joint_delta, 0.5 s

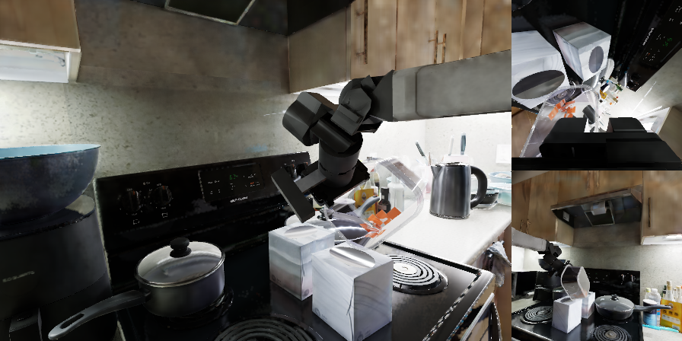R joints 0 106 104 -51 43 -81, 434 -146 261, 44 -68 -59, 73 -11 67, 5. Camera 205 351 372, 70 -70 -15, -71 -70 -5

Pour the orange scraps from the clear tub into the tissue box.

R525481461541554488495
